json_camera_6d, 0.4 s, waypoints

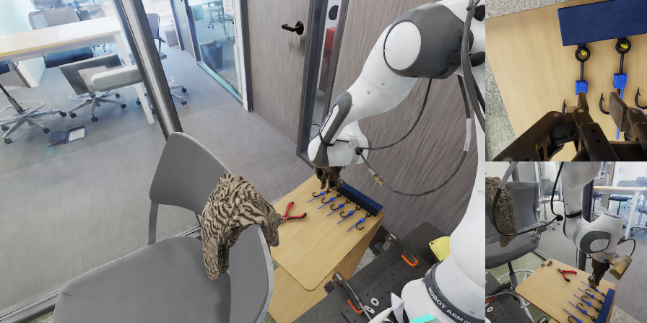R 346 113 977, 5 77 64, 48 54 -69, 28. Camera 840, -9 -74 -67
{"arm": {"position": [0.346, 0.113, 0.977], "rotation": [0.877, -0.342, 0.337, 0.477, 0.545, -0.690], "gripper": 0.028}}

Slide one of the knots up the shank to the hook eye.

{"arm": {"position": [0.342, 0.119, 0.996], "rotation": [0.870, -0.355, 0.343, 0.491, 0.550, -0.676], "gripper": 0.028}}
